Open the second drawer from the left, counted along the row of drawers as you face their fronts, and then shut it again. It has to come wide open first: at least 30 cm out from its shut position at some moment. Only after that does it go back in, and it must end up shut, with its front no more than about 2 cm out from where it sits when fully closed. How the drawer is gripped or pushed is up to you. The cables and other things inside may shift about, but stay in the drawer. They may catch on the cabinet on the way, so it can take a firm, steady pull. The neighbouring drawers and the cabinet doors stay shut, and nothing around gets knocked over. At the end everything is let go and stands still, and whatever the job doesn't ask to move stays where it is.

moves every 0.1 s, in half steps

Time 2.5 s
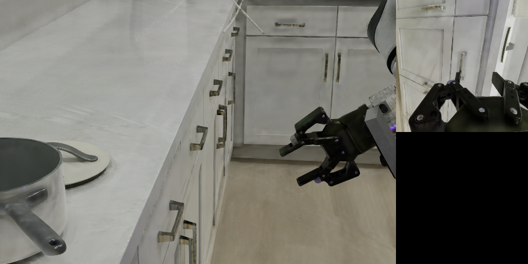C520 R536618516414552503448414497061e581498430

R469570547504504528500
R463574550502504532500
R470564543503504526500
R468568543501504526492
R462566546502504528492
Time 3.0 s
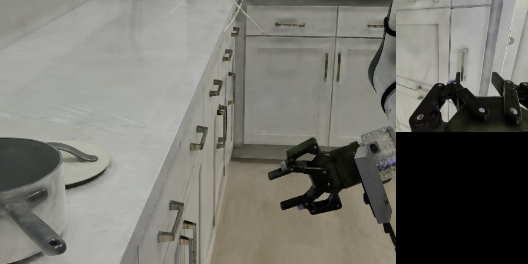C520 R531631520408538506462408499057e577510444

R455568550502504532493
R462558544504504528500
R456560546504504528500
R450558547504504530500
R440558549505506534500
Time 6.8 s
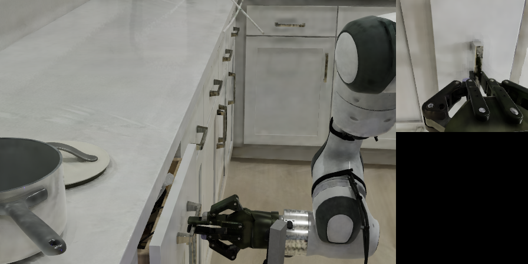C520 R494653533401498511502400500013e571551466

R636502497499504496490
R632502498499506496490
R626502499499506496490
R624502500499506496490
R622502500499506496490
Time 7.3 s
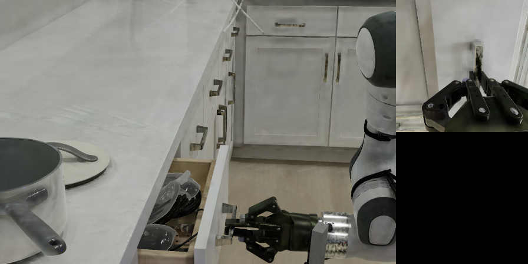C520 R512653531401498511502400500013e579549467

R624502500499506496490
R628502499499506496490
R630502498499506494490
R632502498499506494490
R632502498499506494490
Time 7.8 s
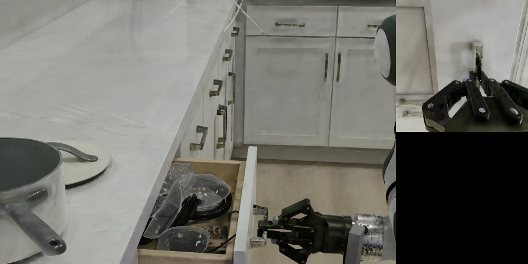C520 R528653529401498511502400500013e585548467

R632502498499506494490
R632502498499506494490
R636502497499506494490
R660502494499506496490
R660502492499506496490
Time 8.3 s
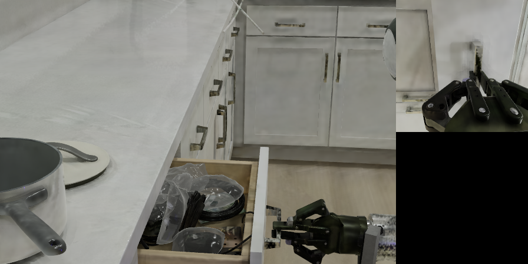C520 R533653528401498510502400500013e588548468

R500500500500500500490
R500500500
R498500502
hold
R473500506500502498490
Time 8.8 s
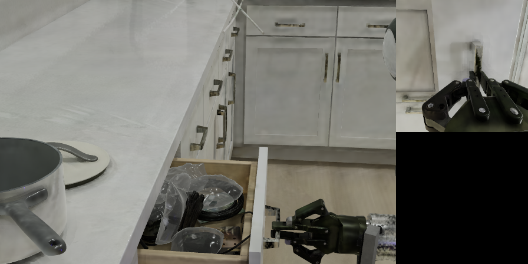C520 R533653528401498510502400500013e588548468

R445500509500504498490
R417502513499506496490
R395502517499508494490
R411502514499508494490
R435502511499506494490
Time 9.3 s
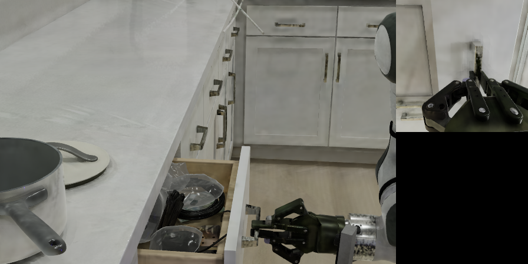C520 R521653530401498512502400500013e585548467

R495502503499506494490
R548502496499504494490
R590502490
R617502485
R627502485
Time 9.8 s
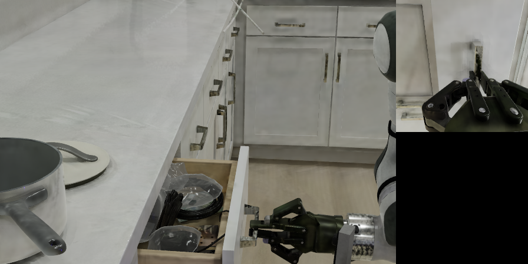C520 R524653529401498512502400500013e585548467

R626500485
R611500486
R594500489
R584500489
R597500487
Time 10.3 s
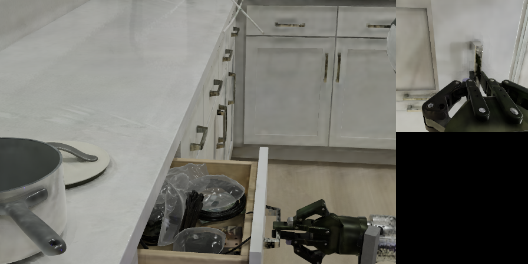C520 R533653528401498512502400500013e589547467

R607500487
R615500485
R625500483
R633500483
R500500500500500500490
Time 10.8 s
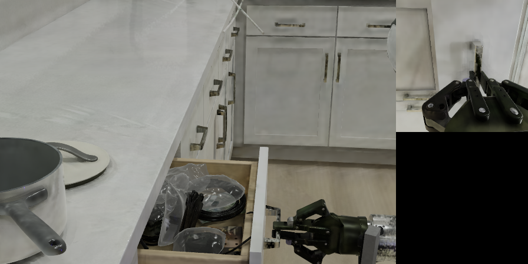C520 R533653528401499512501400500013e589547467

R500500500
R498500502
hold
hold
hold
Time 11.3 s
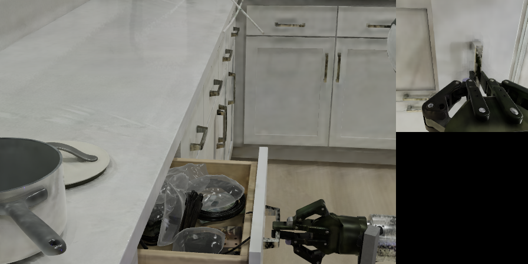C520 R533653528401498512502400500013e590547467

hold
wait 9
R522500498
R542500496500502498490
R562500494
R582500490499504496490
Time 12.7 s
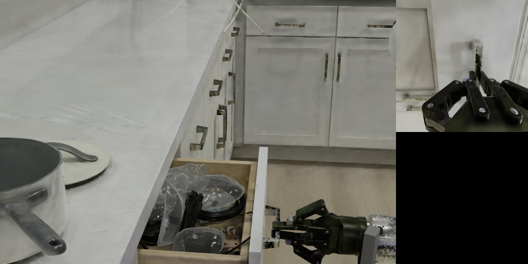C520 R533653528401498512502400500013e590547467

R589500488
R600500488
R607500487499504496490
R615500485497506496490
R626500485496506499490
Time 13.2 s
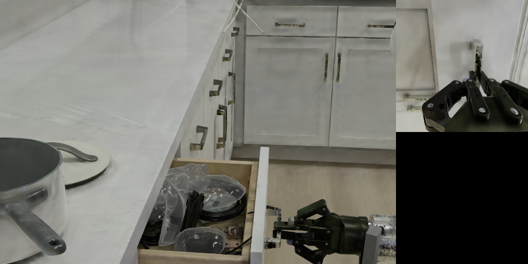C520 R534653528401498511502400500013e592547467

R633500483494508499490
R639500482494508499490
R624500485494510501490
R596500489496508501490
R564500493496506501490
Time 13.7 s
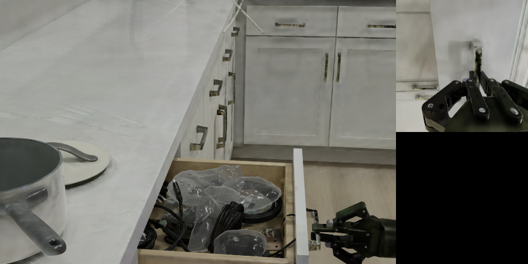C520 R553653526401499514502400501013e600547467

R540500496
R528500496
R534500495
R544500493
R554500493
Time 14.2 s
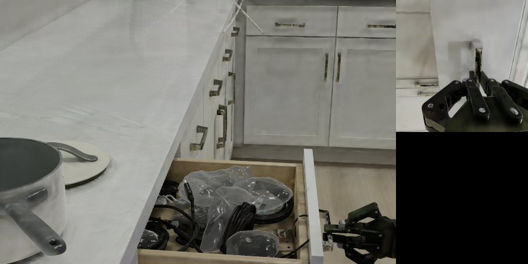C520 R558653525401499515501400501013e602547466

R550500494
R550500494
R545500493500500502490
R540500494
R536500495
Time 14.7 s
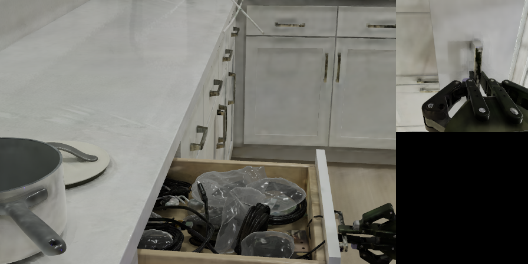C520 R564653524401500516501400501013e605547466

R532500496
R530500496
R530500496
R526500497
R522500496
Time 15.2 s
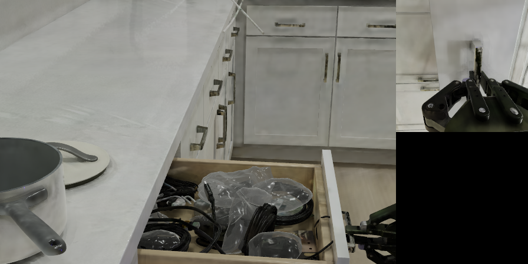C520 R567653524401499517501400501013e607548466

R518500496
R514500497
R512500498
R512500498
R510500498
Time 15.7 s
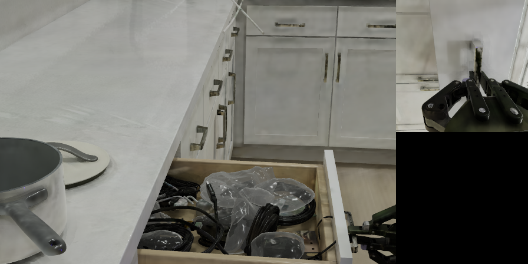C520 R569653524401499516501400501013e607549466

R508500498
hold
hold
R492500500
R490500500
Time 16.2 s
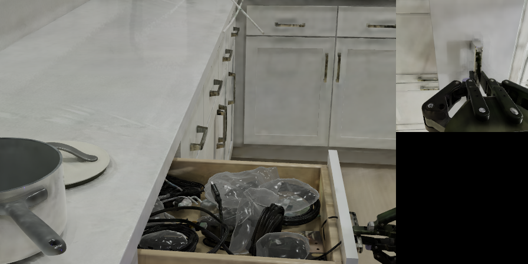C520 R570653523401498516502400501013e607550466

R490500500
R490500500
R490500500
R490500500
R490500500
R490500500
R492500502
R494500501
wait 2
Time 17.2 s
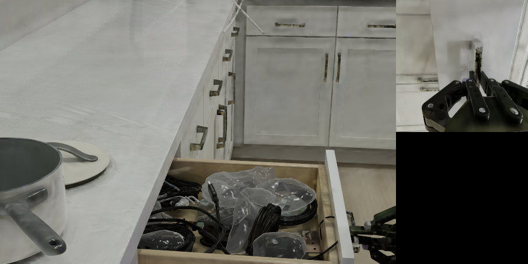C520 R569653523401498515502400501013e606550466

hold
R472500504
R442500507500500500490
R431500510
R409500512
R395500515
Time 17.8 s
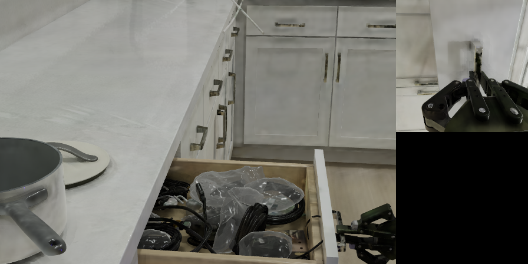C520 R561653524401497514503400501013e603550467

R389500516499500496490
R419500512
R423500511499502494490
R425500511501502494490
R423500511501504494490
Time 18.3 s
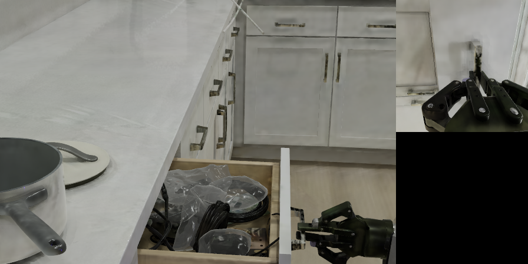C520 R544653527401496512504400501013e595549467

R443500509501504494490
R435500509501504494490
R427500511501504494490
R417500513500502492490
R435500511501502494490
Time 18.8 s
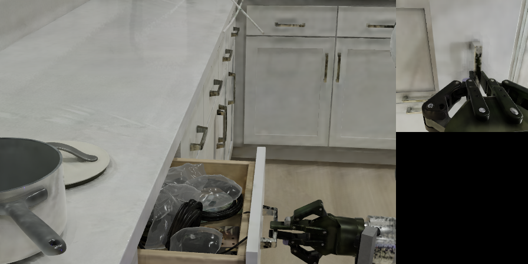C520 R530653528401497512503400501013e590548467

R427500511501502494490
R423500511501502494490
R415500513501502494490
R435500511
R427500513
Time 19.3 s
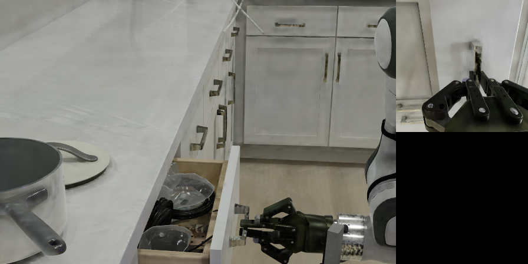C520 R516653530401498513502400502013e584547467

R421500512
R413500513
R431500512
R423500513
R417498513
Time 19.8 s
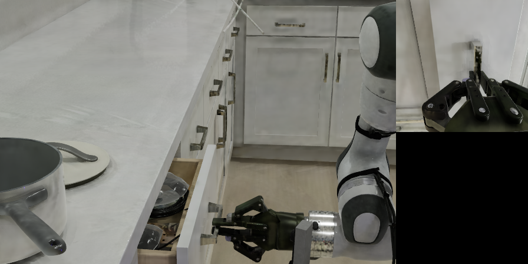C520 R503653532401500514500400502013e578547467

R409498514
R427498513
R425498513
R425498513
R433498511
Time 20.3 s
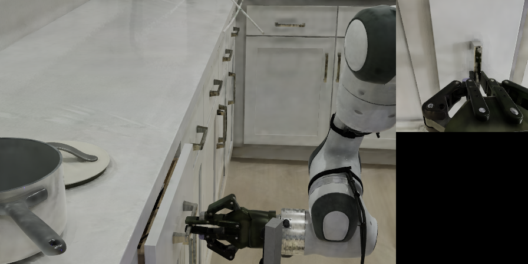C520 R490653534401501514500400502013e573549466

R441498510
R451498510
R459498508
R465498507
R467498507
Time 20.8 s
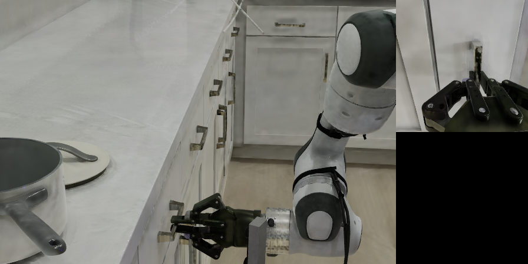C520 R484653535401501514500400502013e570550466

R461498508
R455498509
R467500509504498501540
R479500506504498501540
R495500503504498501540
R524500507506500501540
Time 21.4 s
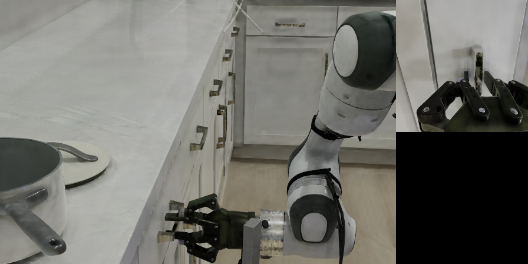C520 R481654533401500512500400504037e570551466

R566498511508502498540
R594496510508502500540
R593492504508502500536
R601480494509500502526
R600472488509498502517
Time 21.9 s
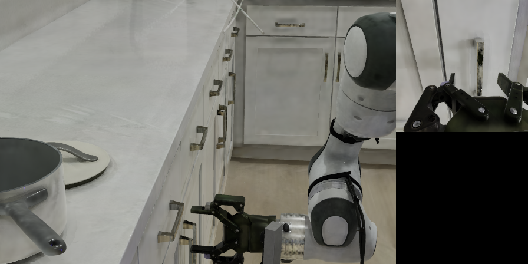C520 R493656534401501515500400505083e574551467

R597464485510498500507
R577462487512498500500
R587440485512498500500
R600420480512496500500
R584428481512496500500
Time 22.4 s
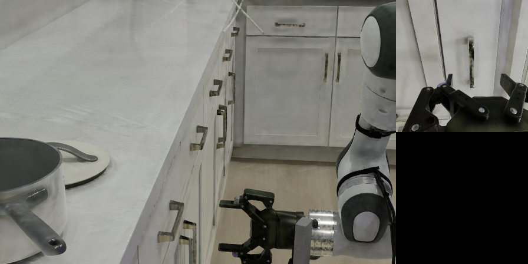C520 R506652533401500514500400505087e580547467

R564440485512498500500
R538456486510498500500
R521468484510498500500
R515476485510498500500
R516476489510498500500
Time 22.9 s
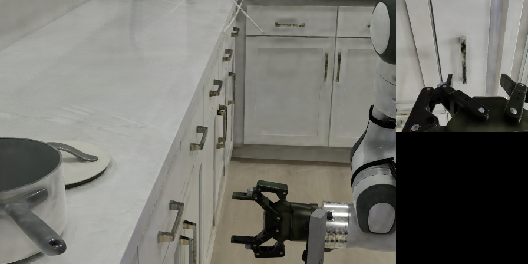C520 R511648532401500514500400504087e582542465

R515478493510498500500
R514482497508498500500
R512490500
R506498501
hold
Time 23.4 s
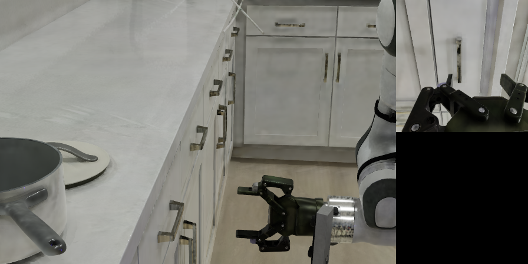C520 R513645531401500513500400500087e584540465

R498504500
R496504501
R496504501
R496504501
R496504501
R496504501
R496504503
R496504503
R496504503
R498504502
R498504502
R499504504
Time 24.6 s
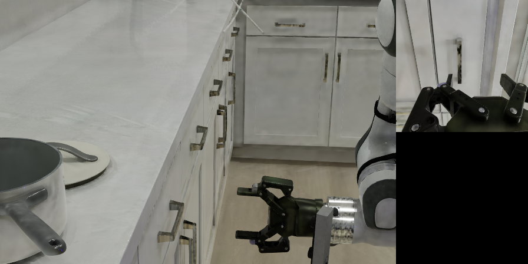C520 R513646531401500513500400500087e584540465

R499502504
R499502504
R499500504
hold
hold
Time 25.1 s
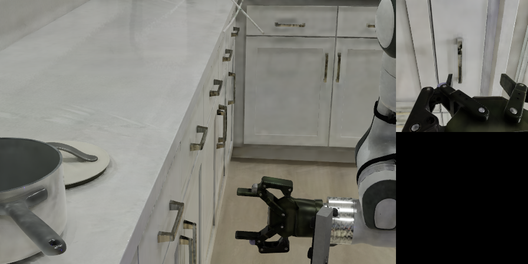C520 R513646531401500513500400500087e584540465

hold
hold
hold
hold
hold
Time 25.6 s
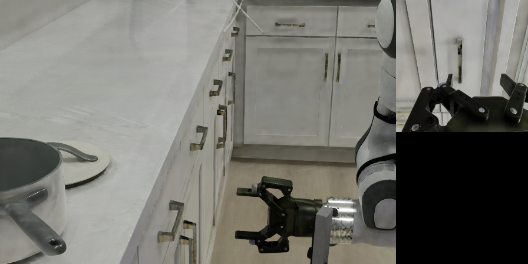C520 R512646531401500513500400500087e584540465

hold
hold
hold
hold
hold
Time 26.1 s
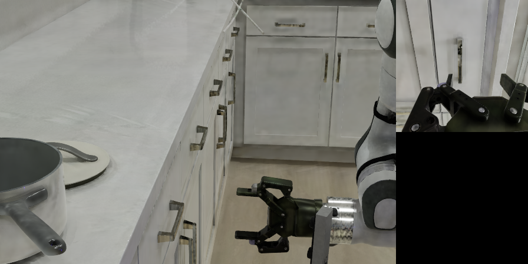C520 R512646531401500513500400500087e584540465

hold
hold
hold
hold
hold
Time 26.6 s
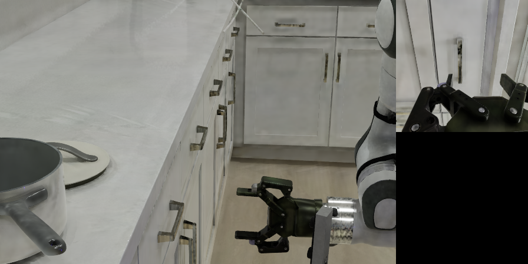C520 R512646531401500513500400500087e584540465

done
